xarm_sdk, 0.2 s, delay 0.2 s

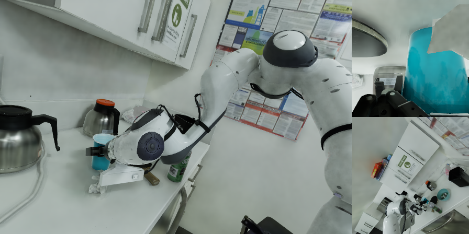R 649 260 60, 85 -8 -52, 9 100 0, 80. Camera 48 544 411, 69 -69 -22, -63 -72 29
arm.set_servo_cartesian([649.0, 260.3, 60.2, -179.6, 58.6, 175.4])
arm.set_gripper_position(771)

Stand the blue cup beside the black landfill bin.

arm.set_servo_cartesian([648.4, 258.0, 95.7, -179.3, 58.0, 175.6])
arm.set_gripper_position(773)
